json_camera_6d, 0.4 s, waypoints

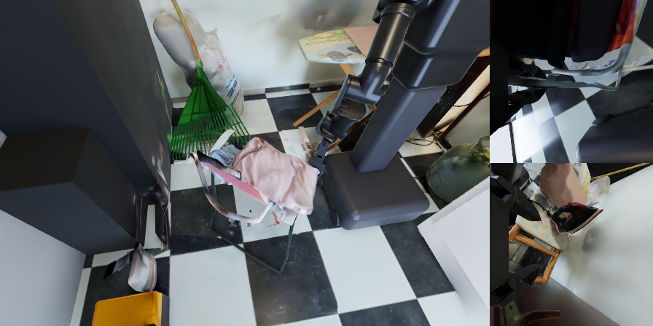R 1228 -743 1101, -48 -17 86, 78 -52 34, 94. L 322 110 1215, -21 88 43, 90 35 -26, 19. Camera 651, -1 -59 -81
{"right": {"position": [1.228, -0.743, 1.101], "rotation": [-0.389, -0.835, -0.389, 0.784, -0.522, 0.336], "gripper": 0.094}, "left": {"position": [0.322, 0.110, 1.215], "rotation": [0.382, -0.328, 0.864, 0.899, 0.349, -0.265], "gripper": 0.019}}

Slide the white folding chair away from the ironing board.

{"right": {"position": [1.228, -0.743, 1.101], "rotation": [-0.389, -0.835, -0.389, 0.784, -0.522, 0.336], "gripper": 0.094}, "left": {"position": [0.326, 0.119, 1.201], "rotation": [0.389, -0.318, 0.865, 0.895, 0.353, -0.273], "gripper": 0.000}}
